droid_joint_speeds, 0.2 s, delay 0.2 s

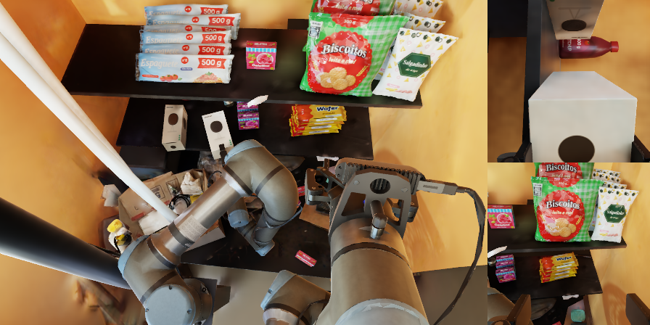R joints 68 -147 109 -105 -81 -14, 273 -145 1024, 80 -17 -58, -13 -99 11, 88. L joints 48 -9 114 -283 -29 -92, 580 189 418, 94 34 0, 0 -1 100, 79. Camera 82 0 1462, 39 8 -92, 9 -99 -5

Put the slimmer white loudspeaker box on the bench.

[0.00, 0.00, 0.00, 0.00, 0.00, 0.00, 0.00, -0.35, 0.04, 0.37, -0.37, 0.35, -0.04, 0.00]
